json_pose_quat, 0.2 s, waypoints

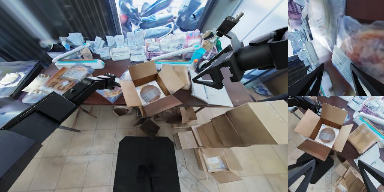R 438 -180 376, 39 42 -82, 72 -69 -1, 100. L 656 256 67, 68 -21 -71, -67 21 -71, 61. Base. Camera 219 23 588, 50 1 -87, 1 -100 0
{"right": {"position": [0.438, -0.180, 0.376], "rotation": [0.121, -0.878, -0.372, -0.276], "gripper": 0.100}, "left": {"position": [0.656, 0.256, 0.067], "rotation": [0.231, -0.546, 0.744, -0.307], "gripper": 0.061}, "base": [0.000, 0.000, 0.000]}

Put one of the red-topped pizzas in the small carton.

{"right": {"rotation": [0.122, -0.878, -0.373, -0.276]}, "left": {"position": [0.646, 0.251, 0.065], "rotation": [0.232, -0.543, 0.744, -0.313], "gripper": 0.062}}
